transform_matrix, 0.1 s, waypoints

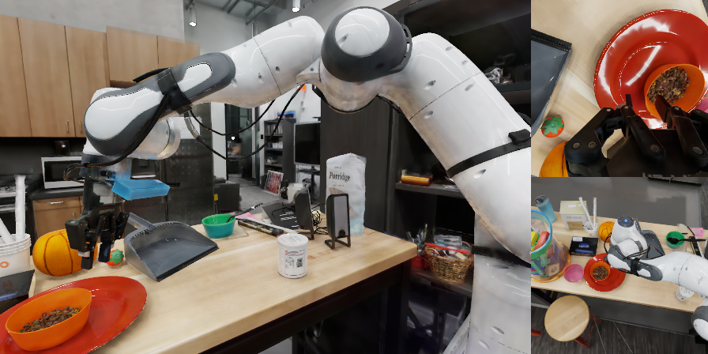R 579 453 104, -1 20 -98, -62 76 16, 40. Camera -28 519 344, 75 -65 -15, -65 -76 -1
matrix: -0.781 -0.625 -0.012 0.579 -0.615 0.764 0.196 0.453 -0.113 0.161 -0.981 0.104; gripper: 0.040

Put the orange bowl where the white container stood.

matrix: -0.757 -0.650 -0.074 0.584 -0.647 0.727 0.232 0.471 -0.097 0.224 -0.970 0.100
